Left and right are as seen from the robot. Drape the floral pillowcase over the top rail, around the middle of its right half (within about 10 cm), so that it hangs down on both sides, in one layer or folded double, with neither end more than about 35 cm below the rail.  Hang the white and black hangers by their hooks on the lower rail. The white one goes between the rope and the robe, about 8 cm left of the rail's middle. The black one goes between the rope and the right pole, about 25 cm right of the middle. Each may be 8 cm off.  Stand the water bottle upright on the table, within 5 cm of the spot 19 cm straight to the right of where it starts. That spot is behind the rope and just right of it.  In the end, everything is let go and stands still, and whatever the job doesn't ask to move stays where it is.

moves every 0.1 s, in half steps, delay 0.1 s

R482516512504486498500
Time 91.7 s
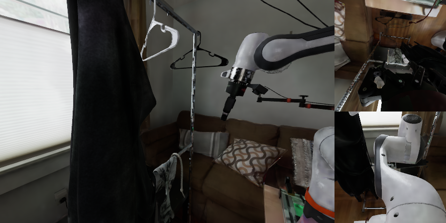C511 R565541401477597512453500412084e672482315

R465532522508474496500
R437558541513454495500
R417578557517440493500
R399598568520426489495
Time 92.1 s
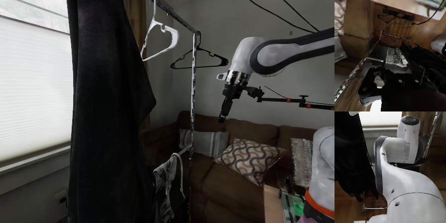C511 R561545403477596513465505406084e669479319

R389606576524418487495
R381610580525414486495
R377608585525414486500
R375604588527412485500
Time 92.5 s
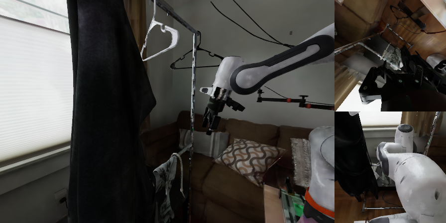C511 R546561412476596514505516401078e655471334

R374604593527412485500
R377602592529414486500
R378598591526418487500
R390584581522428489494
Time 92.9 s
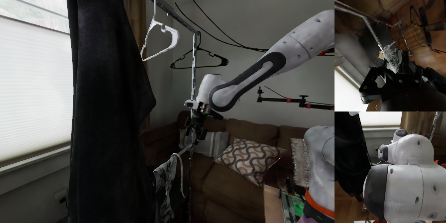C511 R530576422476596516547525416078e633467348

R401572572520438492494
R415556563518450495500
R428544555515458496500
R448524539511472498500
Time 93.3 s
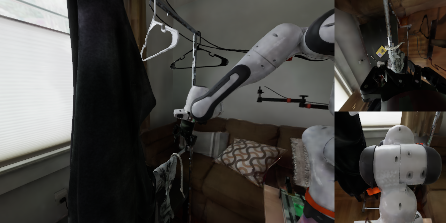C511 R518588430477596516572528436071e613469355

R463508528507484500500
R474498516505492503500
R482492509504494505500
R484490506504496505500
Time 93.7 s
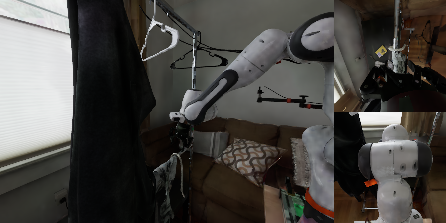C511 R515592434478596517578528444071e606471357

R485490504501498506500
R489492502
R492496501
R496498502
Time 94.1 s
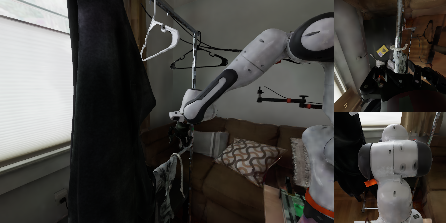C511 R513591434475595517578530445071e605471356

R498502499
hold
hold
hold
hold
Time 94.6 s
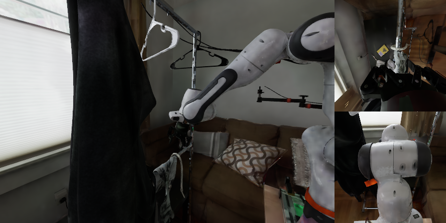C511 R513591434475595517578530445071e605472357

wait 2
R495526507505500506500
R490554510511498512500
R489580512513498516500
R492598514515498518500
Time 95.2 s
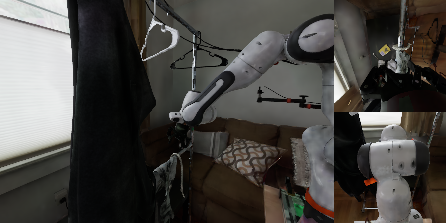C511 R511593435470593520576536446071e602473357

R497588515514498515500
R499572516512498511500
R501542513508498506500
R500514510
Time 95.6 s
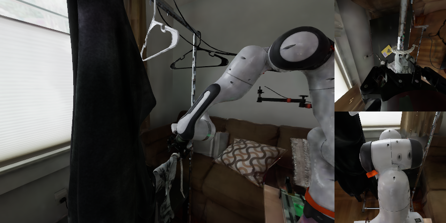C511 R510607436463589526573545449071e594477362

R497496508500498503460
R494490505500498503460
R495490504500498503460
R496492502499498502460
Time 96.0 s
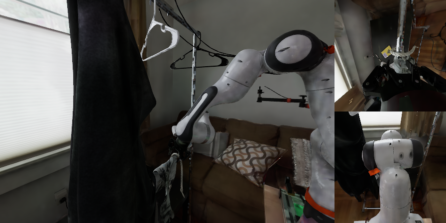C511 R510609437462589527573546449054e593479364

R497492500499500502460
R499494502500500500460
R498496499500500500464
R500496497500500500464
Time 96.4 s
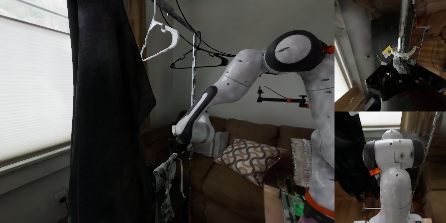C511 R509608437462588527573547450036e594479365

R500496497500500500464
R500496497
R500496497
R501496498
hold
R501490498
R502482497
R502472497
R502458497
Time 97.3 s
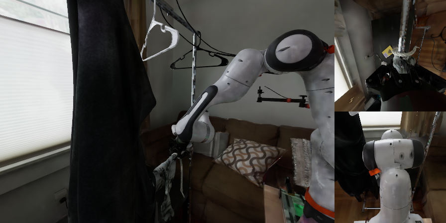C511 R509607438462588527573547450036e594478364

R501460496
R500466497
R502478494
R507494493
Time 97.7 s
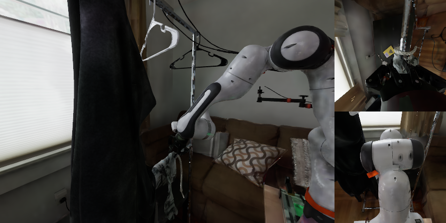C511 R508603438461588528573548451036e595477362

R509502491
R510504492
R507504493
R506500495
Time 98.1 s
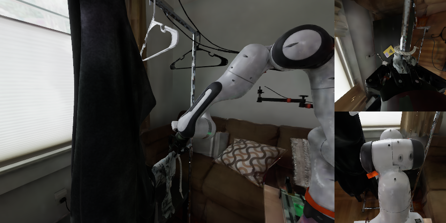C511 R509602438462588528573547450036e596476361

R502500497
hold
hold
hold
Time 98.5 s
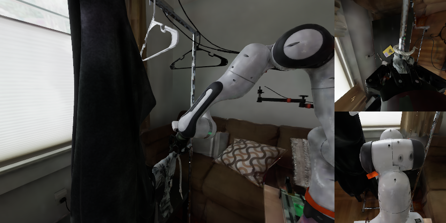C511 R509602437462588527573547450036e597476361

hold
hold
hold
hold
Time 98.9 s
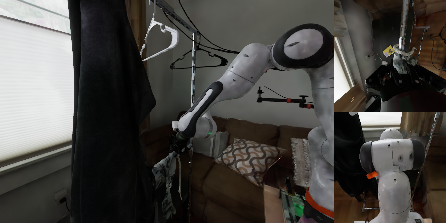C511 R509602437462588527573547450036e597476361

hold
hold
hold
hold
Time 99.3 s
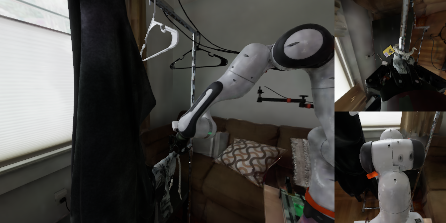C511 R509602437462588527573547450036e597476361

hold
hold
hold
hold
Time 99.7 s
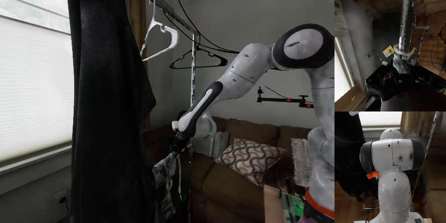C511 R509602437462588527573547450036e597476361

hold
hold
hold
hold
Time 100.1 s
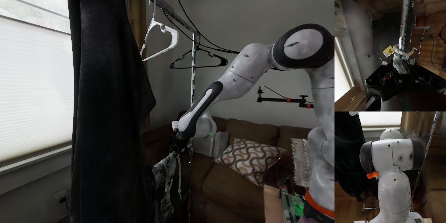C511 R509602437462588527573547450036e597476361

hold
hold
hold
hold
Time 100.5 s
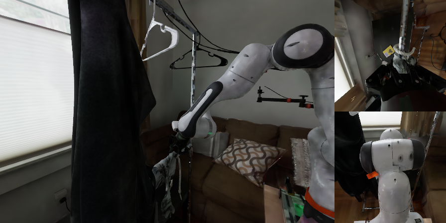C511 R509602437462588527573547450036e597476361

hold
hold
hold
hold
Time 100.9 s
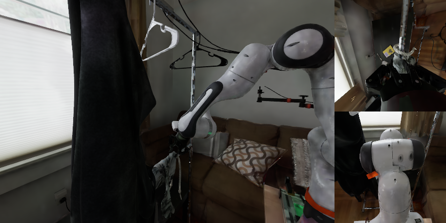C511 R509602437462588527573547450036e597476361

hold
hold
hold
hold
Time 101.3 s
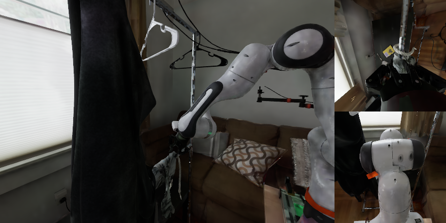C511 R509602437462588527573547450036e597476361

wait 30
R500472500
R501444498
R504402498500500503490
R506368487
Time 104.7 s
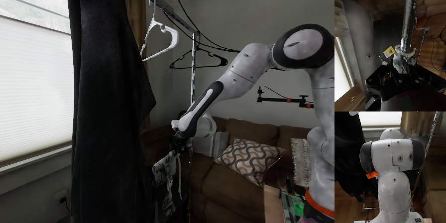C511 R509600439462588528573547451036e598475360

R513336478497502508490
R522318469497502508490
R541310458499502512490
R560308449501502513490
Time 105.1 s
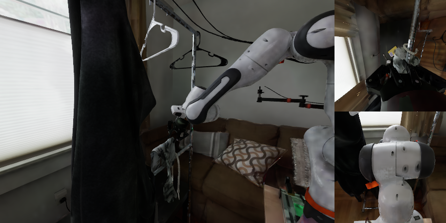C511 R507577441459586531572551453036e611470355

R586318436503502517490
R609328427505502521490
R624336423511502527490
R631340421516502533490
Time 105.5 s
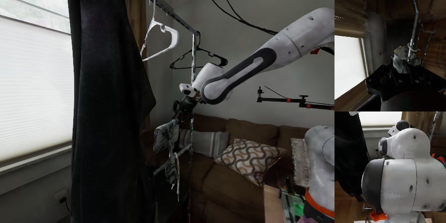C511 R515548437452580535567560457036e635467347

R627338426521502539490
R621336431526502547490
R609332442529504552490
R601332449532502556490
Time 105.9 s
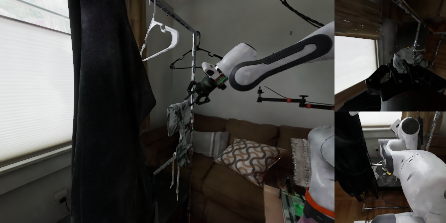C511 R530520431438564545554577465036e661473333

R590332458532500556490
R580332466530498555490
R568330479526494550490
R562328492522488545490
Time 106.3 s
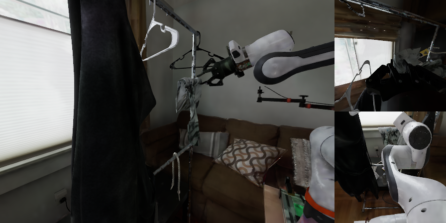C511 R542492427425536556530593481036e678483323

R545324505517482539490
R530318513513474534490
R516314523508470527490
R505316531504468522490
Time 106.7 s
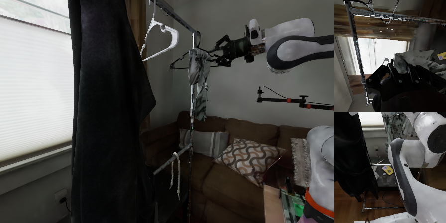C511 R551463428417513554512599494036e687490328

R502318536502466518490
R500318539502466518490
R499318543503466517490
R495318545503466517490
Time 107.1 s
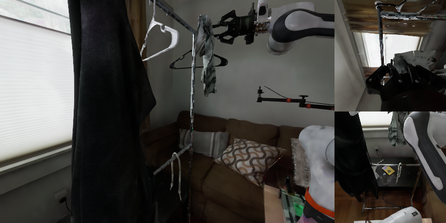C511 R555433433410500543501600501036e691492347

R489318551503472517490
R481318555503476517490
R467318562505488518490
R454316566505498518490
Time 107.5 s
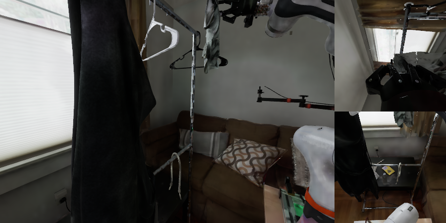C511 R559404438406488532489599506036e685491365

R441318571506512519490
R431318574506520519490
R430326573507528522490
R431328571507532525490
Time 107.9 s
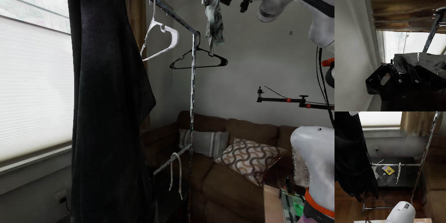C511 R556378447409476535479597511036e669483373

R438346561507532522490
R447360548505528521490
R461382529505524518490
R474398513504518515490
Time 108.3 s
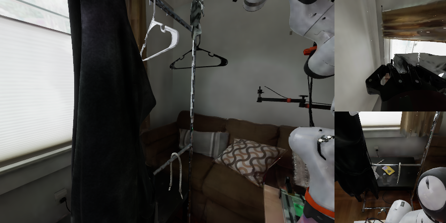C511 R549360458418467546472594518036e645474374

R485430497502512511490
R490458490500504507490
R491482491
R490500500493498500490
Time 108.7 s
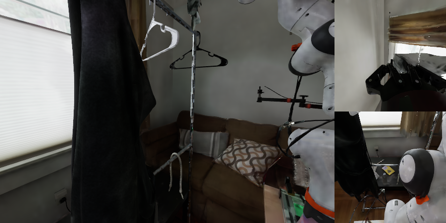C511 R548348458424459551468591525036e630473375

R484510506491496499490
R478514504491496499490
R477510501494496498490
R484506499
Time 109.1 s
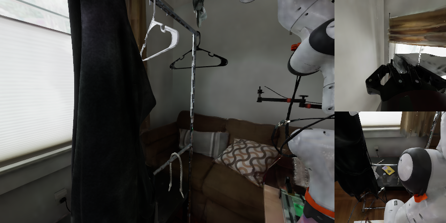C511 R548348459424460551468592523036e629473375

R491502499
hold
hold
hold
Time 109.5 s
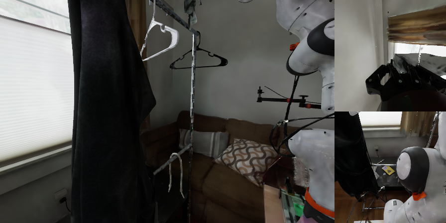C511 R546349458423461551468592522036e627473375

hold
hold
hold
hold
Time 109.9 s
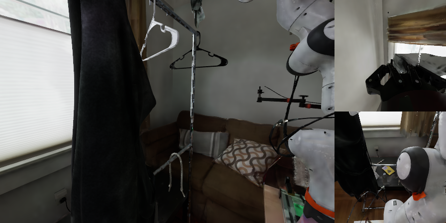C511 R546349458423461551468592522036e627473375

hold
hold
hold
hold
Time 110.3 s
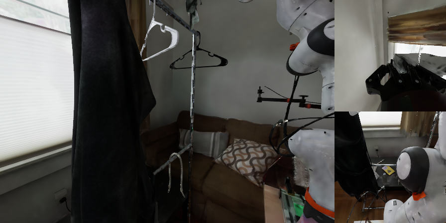C511 R546349458423461551468592521036e627473375

hold
hold
hold
hold
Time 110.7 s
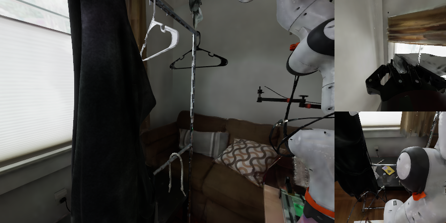C511 R546349458423461551468592521036e627473375

hold
hold
hold
hold
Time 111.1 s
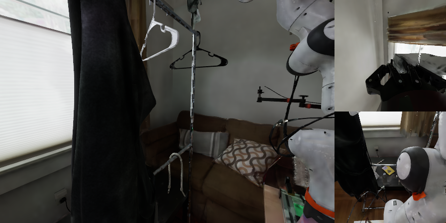C511 R546349458423461551468592521036e627473375

hold
hold
hold
hold
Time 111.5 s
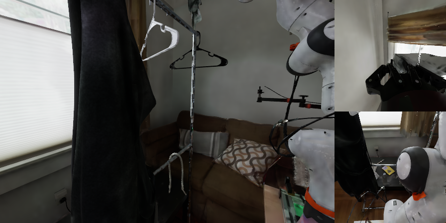C511 R546349458423461551468592521036e627473375

hold
hold
hold
hold
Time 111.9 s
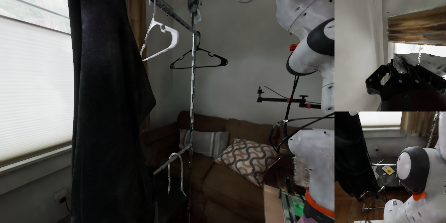C511 R546349459423461551468592521036e628473375

hold
hold
hold
hold
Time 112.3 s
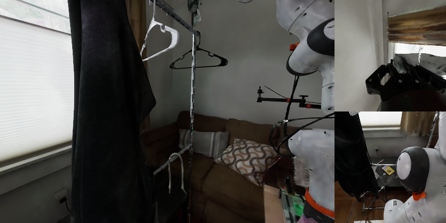C511 R546349459423461551468592521036e628473375

hold
hold
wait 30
R473504511504500505490
R447506524508500513490
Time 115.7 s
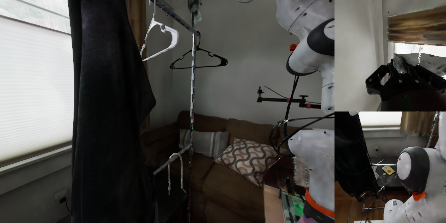C511 R546349458423461551468592522036e627473375

R408526545510500514490
R381542559510498514490
R390570560496498495490
R408590558485500480490
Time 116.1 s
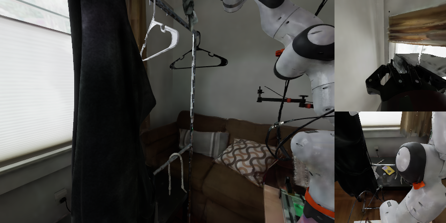C511 R532355465425457550464590524036e620476380

R460600540475502463490
R494606523465504452490
R518618503460506445490
R525632486456506440490
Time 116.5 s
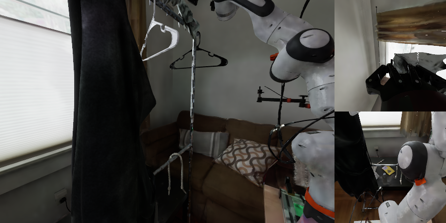C511 R524370472418474552479597515036e619477382

R523644477455508439490
R520654478453508438490
R521652483455508442490
R523642484457506446490
